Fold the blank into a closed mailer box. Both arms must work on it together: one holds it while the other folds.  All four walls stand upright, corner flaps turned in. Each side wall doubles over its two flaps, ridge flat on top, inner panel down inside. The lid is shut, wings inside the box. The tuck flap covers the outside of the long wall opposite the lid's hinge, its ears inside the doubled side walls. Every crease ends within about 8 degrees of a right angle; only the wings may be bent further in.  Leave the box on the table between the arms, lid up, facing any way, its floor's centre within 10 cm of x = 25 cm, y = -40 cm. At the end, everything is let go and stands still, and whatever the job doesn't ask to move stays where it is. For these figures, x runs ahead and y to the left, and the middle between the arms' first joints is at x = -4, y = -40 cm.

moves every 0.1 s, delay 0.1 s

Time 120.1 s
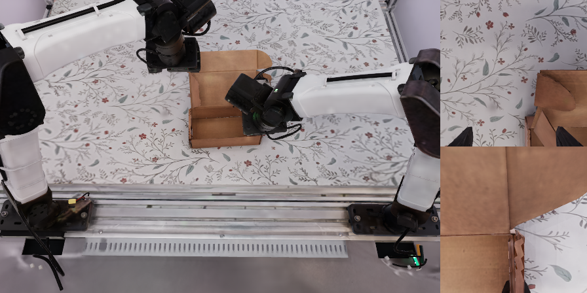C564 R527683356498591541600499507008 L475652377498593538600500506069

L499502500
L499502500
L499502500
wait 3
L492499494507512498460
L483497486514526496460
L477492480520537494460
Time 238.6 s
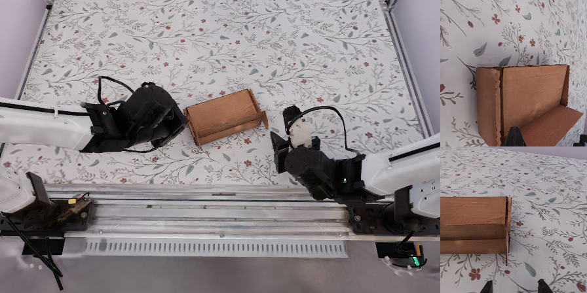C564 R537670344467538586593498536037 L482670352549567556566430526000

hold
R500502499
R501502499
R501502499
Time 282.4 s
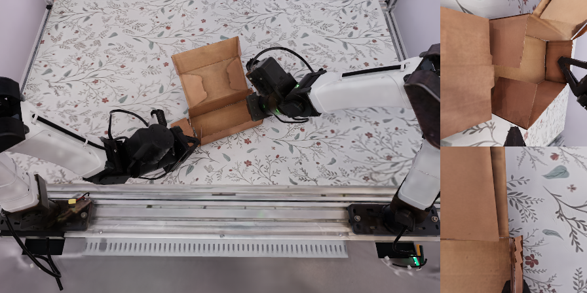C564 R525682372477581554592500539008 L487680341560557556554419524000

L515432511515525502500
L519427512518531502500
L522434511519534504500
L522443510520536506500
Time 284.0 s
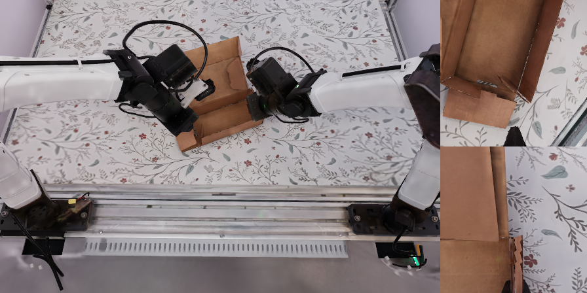C564 R526682372477581554592500539008 L484671345536593507561482423000

L521484521520526502500
L524478520518517496500
L527470521516509490500
L531466523515505486500
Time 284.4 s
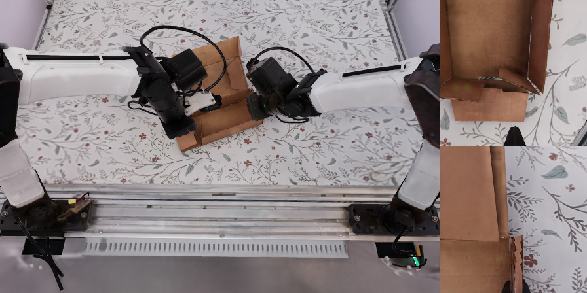C564 R526682372477581554592500539008 L481676344521598503543493410000

L534465524514503484500
L534465524514502484500
L533467523513501484500
L527473518511501486500
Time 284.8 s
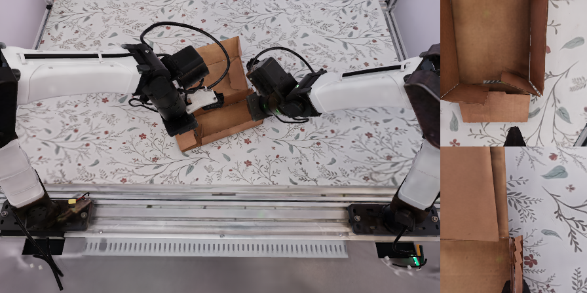C564 R526682372477581554592500539008 L483673347523597506540496408000

L521480513508500489500
L516485510506500491500
L512491508504500494500
L507496505502500496500
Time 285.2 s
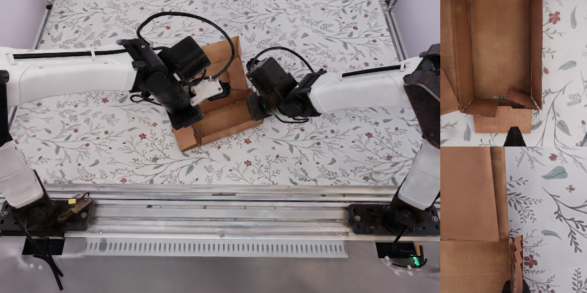C564 R526682372477581554592500539008 L487668350531594513539499408000

L503499502
hold
hold
L499502499
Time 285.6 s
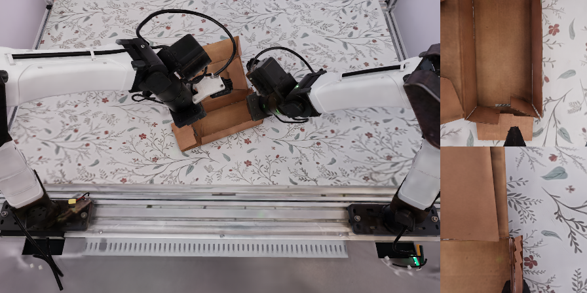C564 R526682372477581554592500539008 L489667351534593515539500408000

L498502499
L498502499
L498502499
L499502499
L498502499
L499502499
L499501499
L508507501499499502500
L517512503498498504500
L522517505498498504500
L521526505498498505500
L509533501498498505500
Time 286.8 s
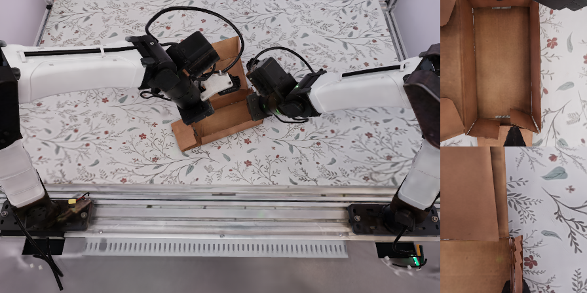C564 R526682372477581554592500539008 L494668352535593514538500408000

L504534502499497504500
L504530503500497502500
L501533502500497502500
L496532499499497503500
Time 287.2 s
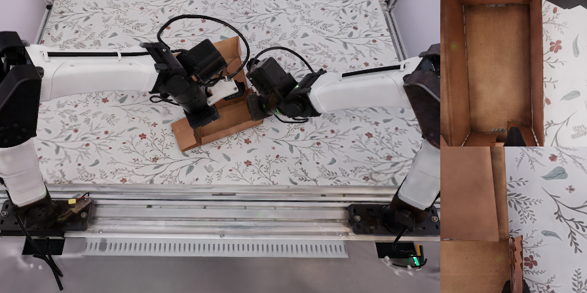C564 R526682372477581554592500539008 L496673353534593514538500408000

L494528497499498504500
L492521497499498503500
L490517496500498503500
L487516495499498503500
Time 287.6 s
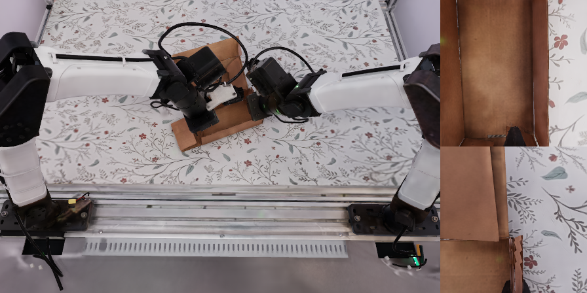C564 R526682372477581554592500539008 L495677353533593513538500408000

L486511495500498503500
L488505497
L490501498
L491499499
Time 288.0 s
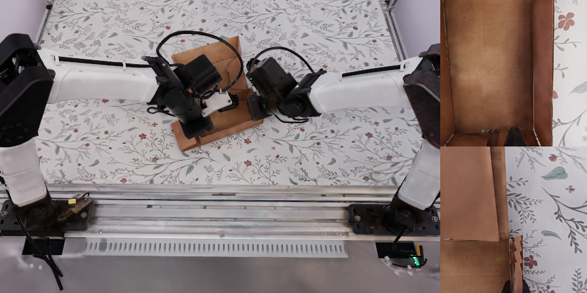C564 R526682372477581554592500539008 L492681350531595511538499408000

L492500500
L493501500
L494502501
L499499503
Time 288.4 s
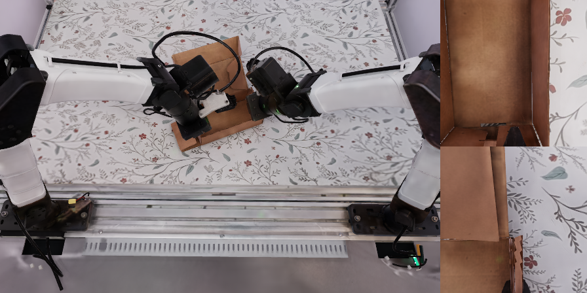C564 R526682372477581554592500539008 L491680350531594512538499408000

L502497505
L504489506
L505481508
L501475509
L495474508500498502500
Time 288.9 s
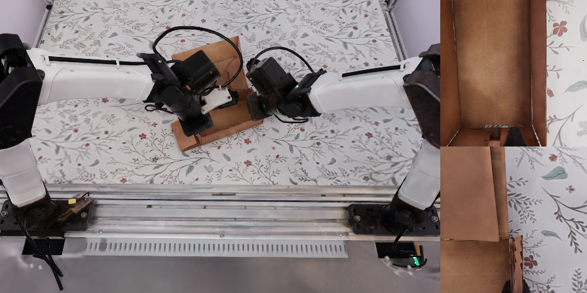C564 R526682372477581554592500539008 L493676351533593513538500408000

L483476506499498503500
L474475505499498503500
L477480504
L485487501
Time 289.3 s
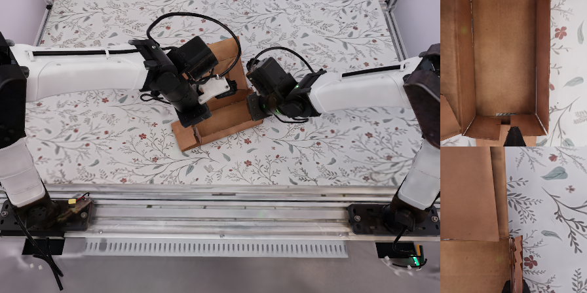C564 R526682372477581554592500539008 L490670353532594514540500408000

L492497498
L495502498
L496502498
L497502499
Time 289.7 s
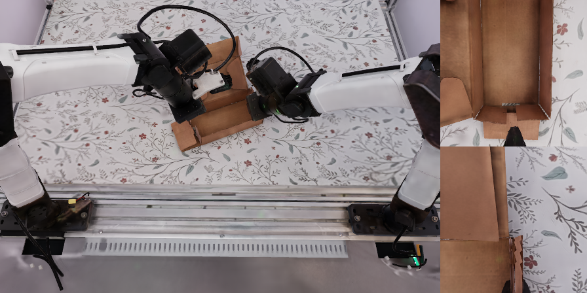C564 R526682372477581554592500539008 L488667353532594514540500408000

L498502499
hold
hold
hold
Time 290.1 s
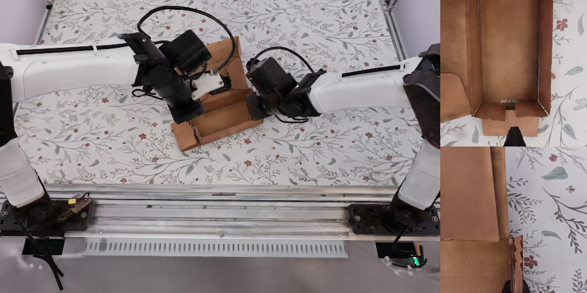C564 R525682372477581554592500539008 L487667353531594513540500408000

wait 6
L491502499501500498540
L481502497502500497540
L474508494502500497540
L472509492502500497540
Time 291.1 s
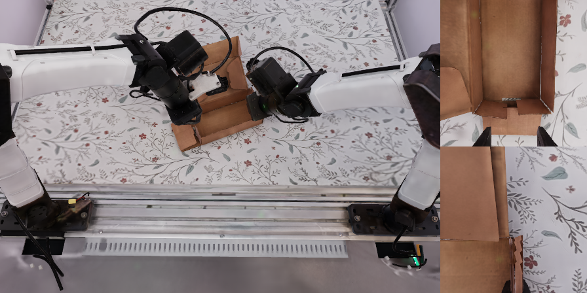C564 R525682372477581554592500539008 L484669352530594513541499409041

L482512495503501496540
L488516497503501496536
L493515498502501496516
L497514499502501497508
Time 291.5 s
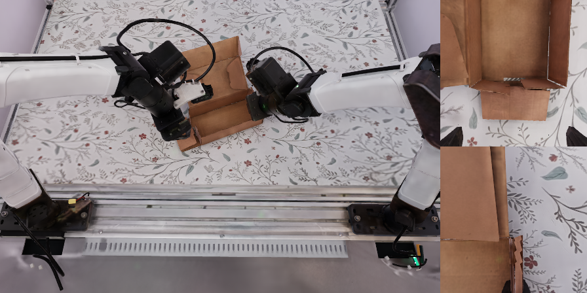C564 R525682372477581554592500539008 L477674350530594513541499409090

L501510500503501496500
L502510500503501497500
L500511499502501498500
L500512498
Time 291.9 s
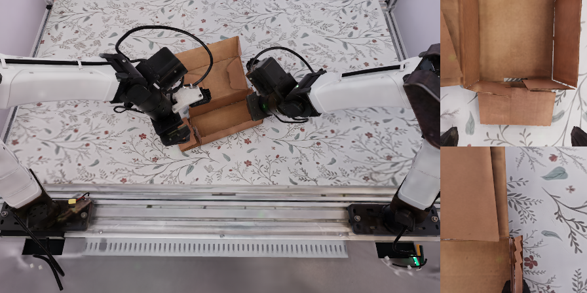C564 R525682372477581554592500539008 L477677351532594514541500409094

L500513498
L499516498
L499517497
L498515497
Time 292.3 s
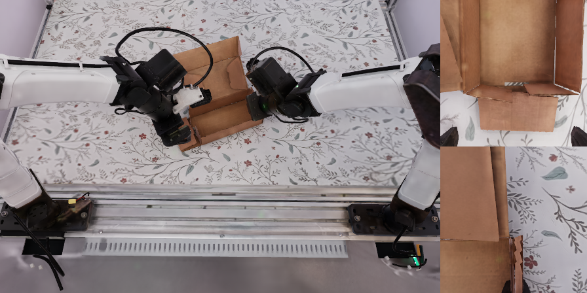C564 R525682372477581554592500539008 L478678351534593515541500409094

L498512496
L498510496
L497509496
L497509495
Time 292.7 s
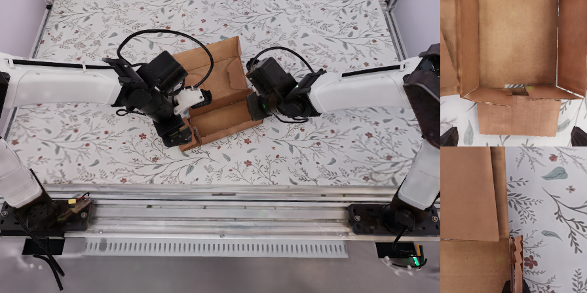C564 R525682372477581554592500539008 L478679352534593516541500409094

L497510495
L497509495
L498506497
L500502499
